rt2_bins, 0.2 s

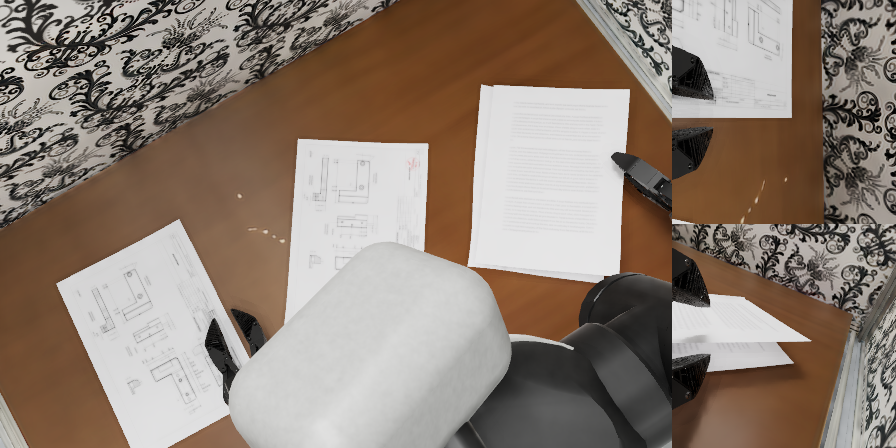R 174 -529 54, 90 11 -43, -35 -41 -84, 42. L 290 97 18, 89 -5 -46, -5 -100 -1, 24. Camera 105 20 1130, 20 -12 -97, -53 -85 0

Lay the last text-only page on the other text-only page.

0 122 121 127 112 141 127 52 128 127 124 128 128 128 199
